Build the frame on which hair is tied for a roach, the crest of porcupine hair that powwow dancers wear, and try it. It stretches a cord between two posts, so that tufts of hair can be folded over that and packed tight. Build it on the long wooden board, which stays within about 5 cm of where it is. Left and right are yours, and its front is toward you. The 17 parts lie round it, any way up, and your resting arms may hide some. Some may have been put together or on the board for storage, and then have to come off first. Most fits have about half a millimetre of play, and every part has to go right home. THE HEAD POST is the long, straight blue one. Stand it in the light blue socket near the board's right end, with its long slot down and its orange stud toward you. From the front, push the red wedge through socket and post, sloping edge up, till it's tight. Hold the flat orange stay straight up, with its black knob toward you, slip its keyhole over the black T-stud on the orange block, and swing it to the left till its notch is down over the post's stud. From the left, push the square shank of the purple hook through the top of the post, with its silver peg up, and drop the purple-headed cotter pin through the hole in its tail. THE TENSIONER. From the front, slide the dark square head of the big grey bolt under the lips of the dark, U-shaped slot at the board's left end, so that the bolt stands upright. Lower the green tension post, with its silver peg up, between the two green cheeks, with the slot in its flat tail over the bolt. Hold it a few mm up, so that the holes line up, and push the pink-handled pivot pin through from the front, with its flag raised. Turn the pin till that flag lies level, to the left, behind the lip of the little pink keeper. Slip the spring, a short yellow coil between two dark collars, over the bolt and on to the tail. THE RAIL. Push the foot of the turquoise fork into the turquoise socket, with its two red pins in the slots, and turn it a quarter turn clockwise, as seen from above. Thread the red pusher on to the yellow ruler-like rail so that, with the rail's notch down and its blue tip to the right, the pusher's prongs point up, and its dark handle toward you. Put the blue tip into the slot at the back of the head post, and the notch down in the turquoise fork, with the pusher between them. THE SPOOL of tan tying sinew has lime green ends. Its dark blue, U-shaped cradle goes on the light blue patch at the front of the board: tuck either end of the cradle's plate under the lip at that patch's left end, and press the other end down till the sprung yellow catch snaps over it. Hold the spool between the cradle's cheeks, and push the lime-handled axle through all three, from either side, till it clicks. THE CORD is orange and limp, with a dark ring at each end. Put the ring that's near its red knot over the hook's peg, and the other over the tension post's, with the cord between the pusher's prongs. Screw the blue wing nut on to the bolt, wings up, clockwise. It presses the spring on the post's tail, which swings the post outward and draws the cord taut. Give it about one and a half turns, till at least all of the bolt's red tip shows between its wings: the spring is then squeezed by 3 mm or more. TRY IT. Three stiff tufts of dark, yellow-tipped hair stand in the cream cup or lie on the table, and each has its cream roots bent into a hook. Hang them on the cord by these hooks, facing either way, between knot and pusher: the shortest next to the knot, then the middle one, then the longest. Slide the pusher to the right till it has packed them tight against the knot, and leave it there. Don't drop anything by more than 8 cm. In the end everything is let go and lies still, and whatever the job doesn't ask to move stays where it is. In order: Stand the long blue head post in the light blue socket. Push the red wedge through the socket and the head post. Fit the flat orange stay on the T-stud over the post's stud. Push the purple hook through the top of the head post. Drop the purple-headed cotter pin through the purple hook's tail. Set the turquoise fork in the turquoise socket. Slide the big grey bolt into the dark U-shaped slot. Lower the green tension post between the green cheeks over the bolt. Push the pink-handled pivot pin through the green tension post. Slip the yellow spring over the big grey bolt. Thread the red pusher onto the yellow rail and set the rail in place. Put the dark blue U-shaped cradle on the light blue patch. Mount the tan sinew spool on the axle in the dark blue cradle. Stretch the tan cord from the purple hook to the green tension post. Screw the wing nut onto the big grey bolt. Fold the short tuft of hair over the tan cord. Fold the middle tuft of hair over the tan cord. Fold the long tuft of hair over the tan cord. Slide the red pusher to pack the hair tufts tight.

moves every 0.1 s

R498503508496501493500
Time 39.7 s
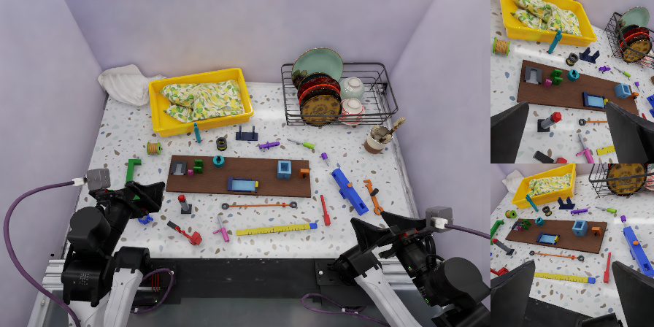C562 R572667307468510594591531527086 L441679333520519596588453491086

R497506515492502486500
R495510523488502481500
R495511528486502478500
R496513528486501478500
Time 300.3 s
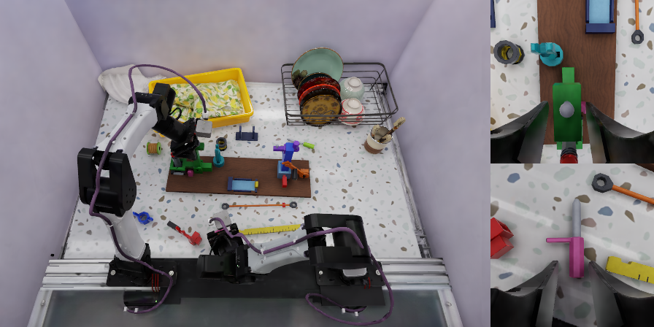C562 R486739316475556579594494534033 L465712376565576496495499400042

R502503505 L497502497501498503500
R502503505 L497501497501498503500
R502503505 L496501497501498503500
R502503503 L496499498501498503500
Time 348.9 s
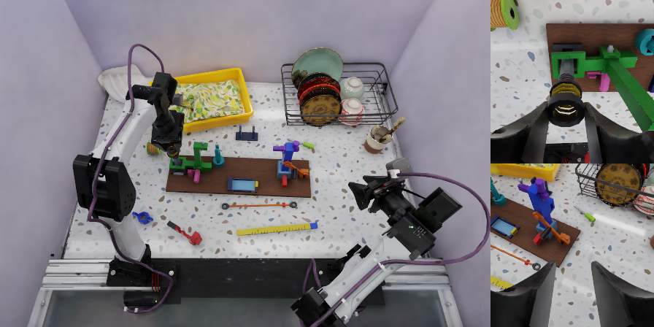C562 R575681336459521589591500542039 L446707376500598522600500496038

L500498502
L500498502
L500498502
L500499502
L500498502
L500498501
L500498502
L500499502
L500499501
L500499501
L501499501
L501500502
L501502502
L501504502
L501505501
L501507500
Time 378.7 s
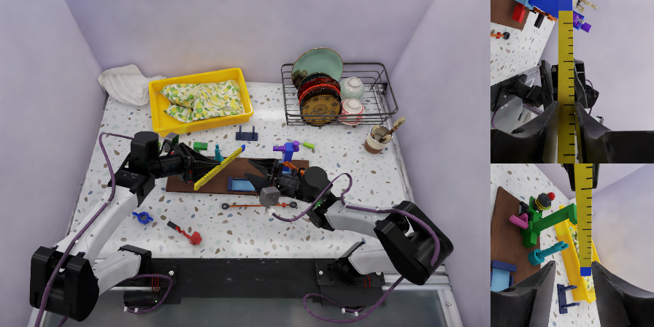C562 R502694351405499530517416552039 L485685349585536538516413546018

R490486502509500503500
R491486503509501503500
R492486504508501503500
R491488503507501503500
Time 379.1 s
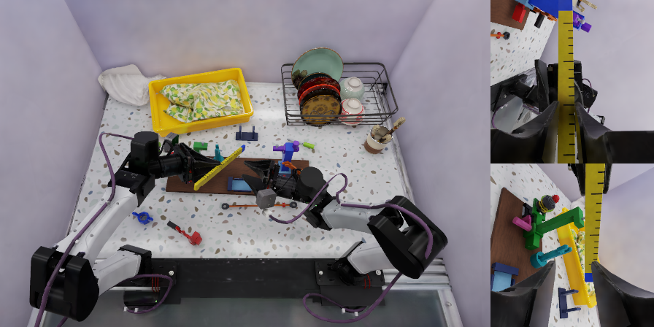C562 R500696350404500527515415551039 L485685349585536538516413546018

R492487503507501503500
R493485504507502504500
R496484504507502504500
R497482504507502504500
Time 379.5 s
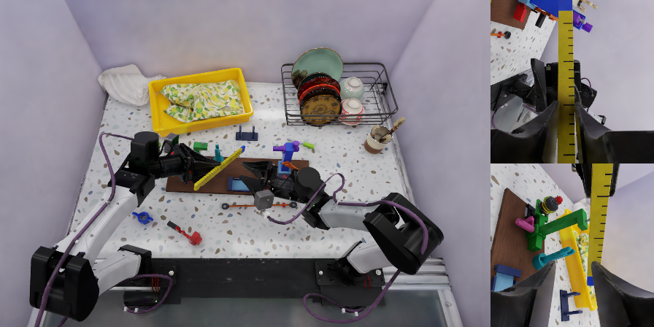C562 R499697350404500526514415550039 L485685349585536538516413547018

R498482505507502504500
R498482504506502504500
R498482504506502504500
R498484504505502504500
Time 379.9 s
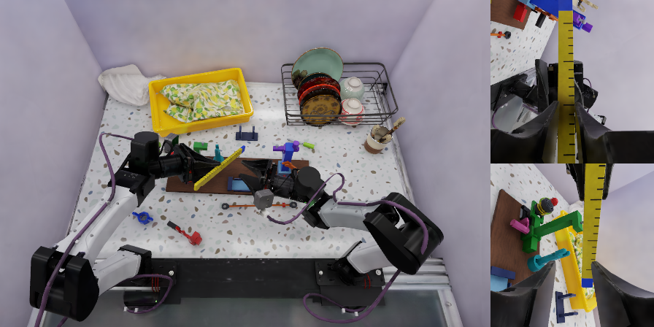C562 R498695351404499527515414548039 L485685349585536538516413547018

R499489503504502503500
R500493501502502502500
R500498501
hold
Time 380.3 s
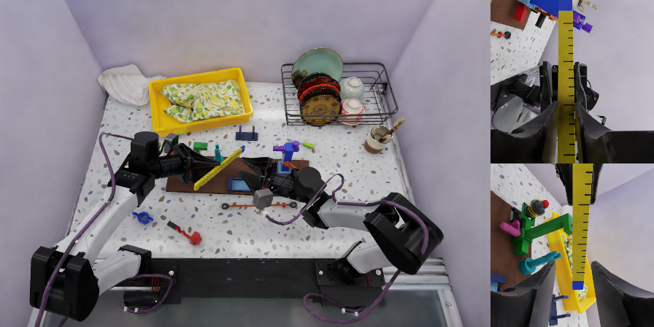C562 R498692351404495528518412545039 L485685349585536538516413547018

hold
hold
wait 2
R493499503499501499500
R487497506498502499500
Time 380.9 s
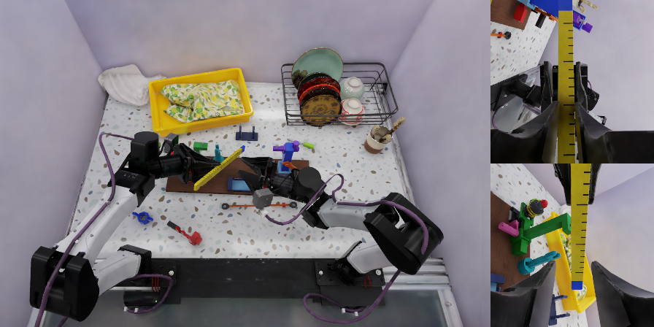C562 R497691352404494529519412544039 L485685349585536538516413547018

R487497506498502498500
R487501507498502498500
R490507506497502497500
R489508506497501497500
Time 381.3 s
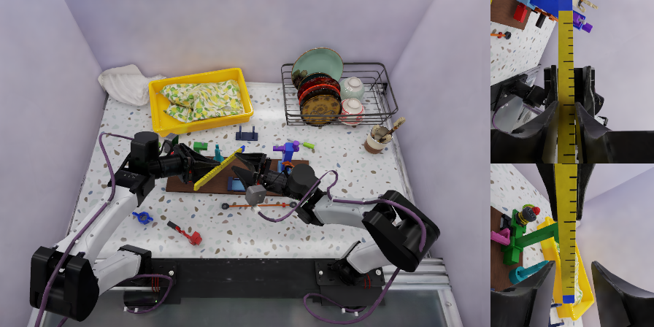C562 R493688353405493530520412543039 L485685349585536538516413547018

R490507504498501497500
R491506504498500498500
R491507503498500498500
R491508503498500498500
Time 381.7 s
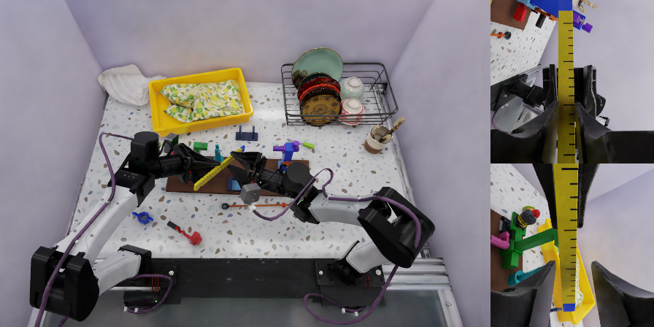C562 R490688354405493530520412544039 L485685349585536538516413547018

R490506503
R493505502
R496504502
R498505502
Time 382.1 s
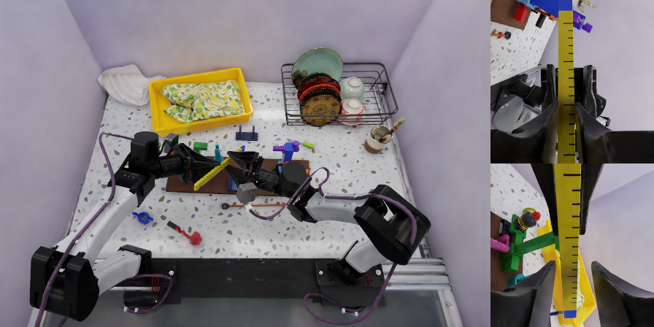C562 R488688354405493530520412544039 L485685349585536538516413547018

R499506501
R499506501
R499506501
R499506501
R499504500
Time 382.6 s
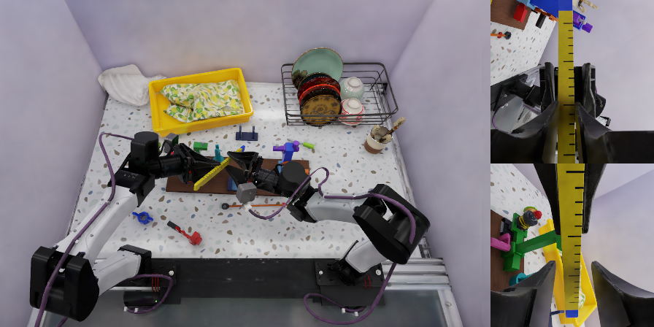C562 R488689355405494530519413545039 L485685349585536538516413547018

R499503500
hold
hold
R500500500500499500467
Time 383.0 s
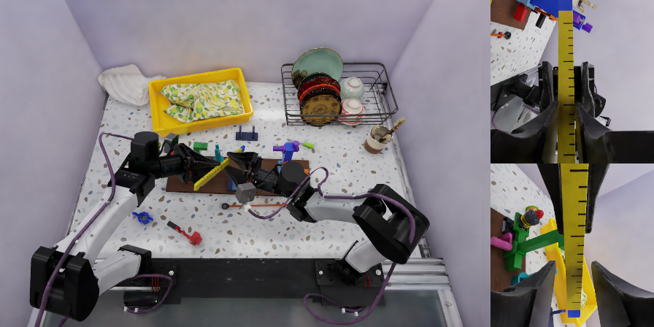C562 R488690355405495530519413545039 L485685349585536538516413547018

R500500500500499500467
R500500500500499500476
R500500500500499500489
R500500500500499500489
R501500500500499500489
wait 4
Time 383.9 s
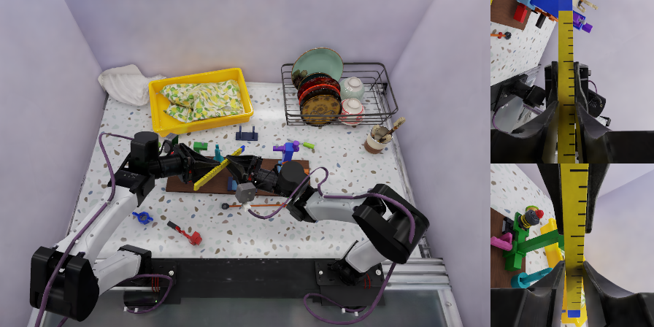C562 R488690355405495530519413545018 L485685349585536538516413547018

L501500500500500500517
L501500500500500500517
L501500500500500500515
hold
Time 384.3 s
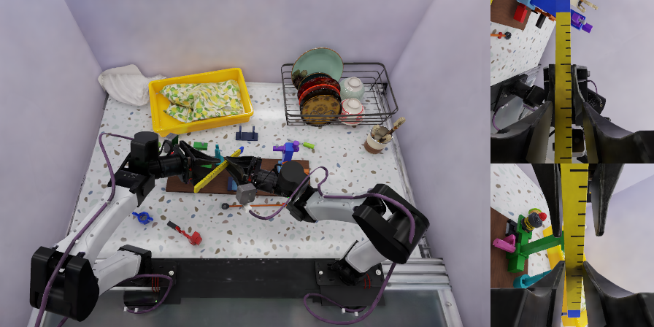C562 R487690354404496527517413546018 L485685349585536538516413547034

R501498503
R502498503
R502499503
R501498503 L493500492498502500500
R501498502 L487499486497503501500
R501499501 L486500482496504501500
R501499501 L478489483499502500500
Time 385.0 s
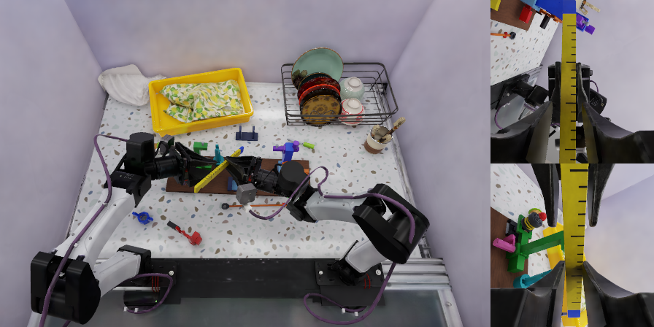C562 R487690354404496527517413546018 L482686348584538538517414548034

R501499501 L471479485502501499500
R501499501 L476479489
L487483489503503499500
L500491487500505499500
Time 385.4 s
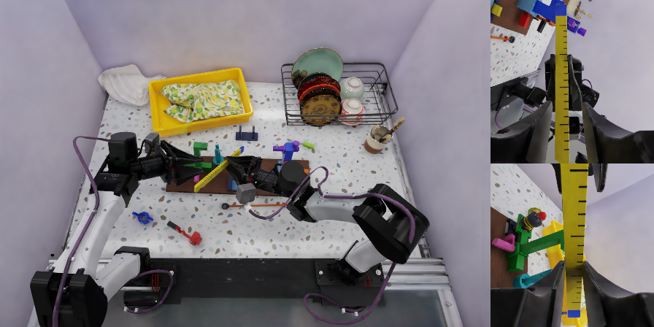C562 R488690354404496528517413546018 L474682348582537543515413546034

L503496488499505498500
L503495490499504498500
L503494491500504498500
L502495492500504499500
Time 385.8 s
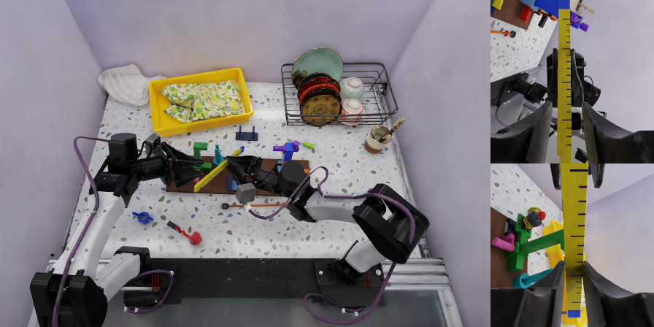C562 R488690354404496528517413546018 L474682346584537541515413547034

L502496495500503499500
L501497498
L501498500
hold
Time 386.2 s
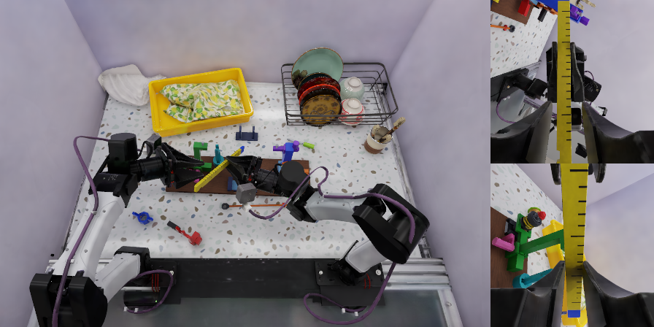C562 R488690354404496528518413546018 L474681345585536539516413547034

hold
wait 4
R512504497497507498490
R523510495494514497490
R533514489495518495490 L487498493501502500500
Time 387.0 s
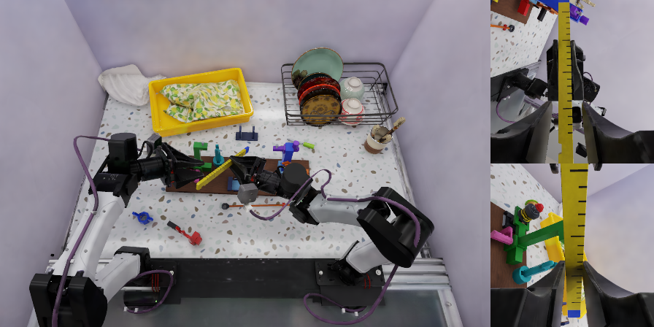C562 R492690354407496536520413545018 L474680344585536538516413547034

R536516485496520493490 L474496486501505500500
R531518484497518492490 L467494480501508500500
R529522486499519489490 L474501483506510505500
R528525489501520487490 L487510483510513508500
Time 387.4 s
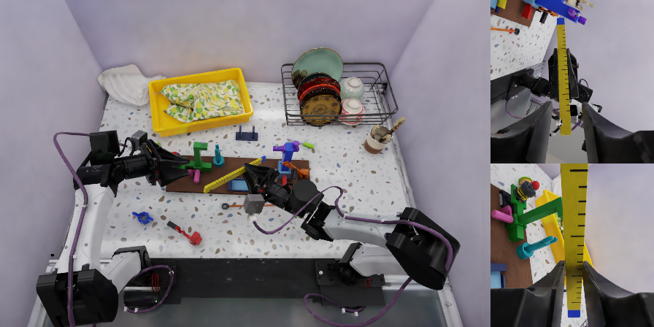C562 R500691349413499549525413542018 L465678344584536539518411542034

R525528491502521484490 L498518481514516510500
R522528493502521483490 L500519481517518510500
R519526496502522482490 L502518481518519509500
R519525497502522483490 L502516481519520507500
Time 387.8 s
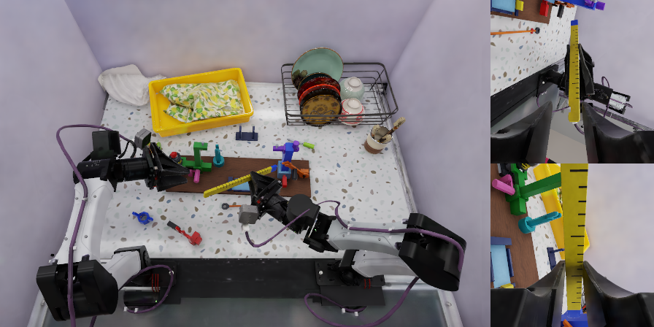C562 R504696346423507563522409536018 L464683341585540533533409525034

R519524498502522483490 L503515479519521506500
R518523499503523484490 L503514478520522504500
R518523500503523485490 L502512478520522503500
R517519500504523487490 L502511478520521501500
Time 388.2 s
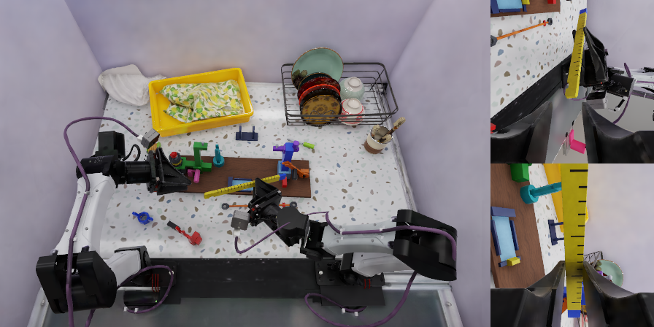C562 R509703344439516578514406530018 L464688336588541523543410497034

R517511501506523490490 L502508478520521500500
R516505501507523493490 L503507478521521500500
R515502502508522496490 L503506478520520499500
R516501503509522498490 L502505479520520499500
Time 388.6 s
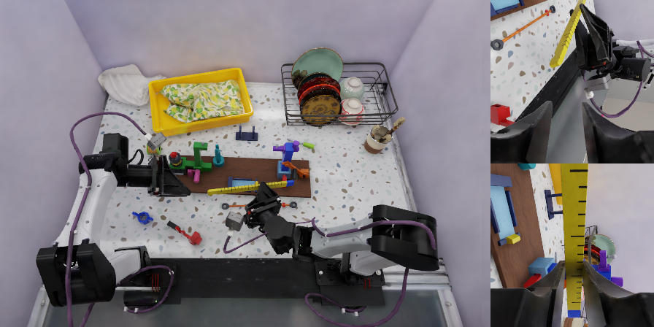C562 R513707344458517589510403523018 L464691332590540514543415470034

R517501507510521498490 L501504480520519499500
R516502510510520499490 L501503480519519500500
R517509515509518496490 L501503480519519501500
R517516519507516493490 L501503480518519502500
